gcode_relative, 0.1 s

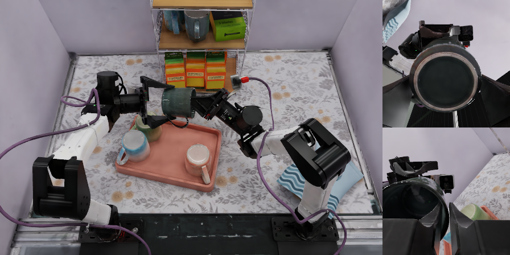R 345 43 239, 57 77 29, 66 -23 -72, 9. L 317 104 262, 28 -92 -27, 68 -1 73, 90. Camera -185 26 975, 50 2 -86, 0 -100 -3

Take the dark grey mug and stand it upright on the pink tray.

T1 G91 G1 X-0.5 Y0.5 Z-4.1 A-1.9 B0.5 C0.1 S0.0
T2 G91 G1 X1.1 Y14.8 Z-4.0 A1.7 B-0.7 C-0.5 S90.4
